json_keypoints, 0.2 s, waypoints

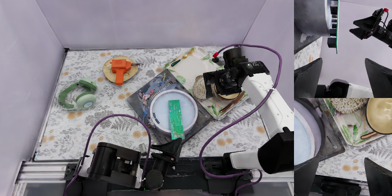R 290 -267 180, 41 6 -91, 16 -99 0, 84. L 90 -87 115, 92 -39 0, 6 15 99, 79. Camera -127 25 847, 51 2 -86, 0 -100 -2
{"right": {"points": [240.3, -274.1, 289.3, 281.6, -215.2, 180.1, 297.8, -317.8, 180.2]}, "left": {"points": [-20.4, -40.3, 114.9, 93.2, -79.5, 164.0, 87.1, -94.4, 66.2]}}

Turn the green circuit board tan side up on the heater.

{"right": {"points": [240.3, -274.1, 289.3, 281.6, -214.9, 180.1, 297.8, -318.0, 180.2]}, "left": {"points": [-18.5, -40.1, 98.2, 94.2, -84.7, 145.2, 89.0, -90.8, 45.4]}}
